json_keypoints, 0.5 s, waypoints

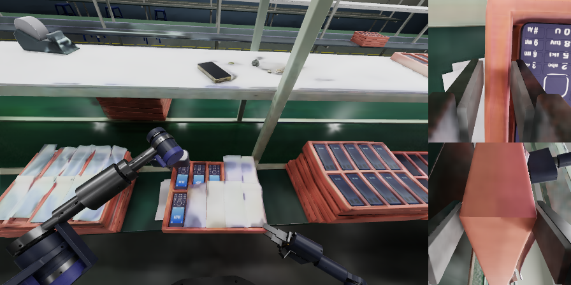R 355 -205 82, 55 84 -1, 0 1 100, 45. L 622 167 109, 26 -1 -97, -4 -100 0, 18. Camera 203 37 754, 67 -8 -74, -6 -100 5
{"right": {"points": [289.8, -305.9, 82.9, 355.3, -205.7, 49.7, 355.3, -205.1, 114.6]}, "left": {"points": [590.8, 167.9, 225.4, 620.7, 147.7, 109.3, 622.4, 186.0, 109.4]}}

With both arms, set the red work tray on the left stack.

{"right": {"points": [294.0, -255.0, 120.1, 359.5, -154.6, 91.0, 359.5, -154.3, 148.0]}, "left": {"points": [593.8, 220.9, 263.3, 624.1, 204.3, 147.4, 625.6, 234.5, 147.4]}}
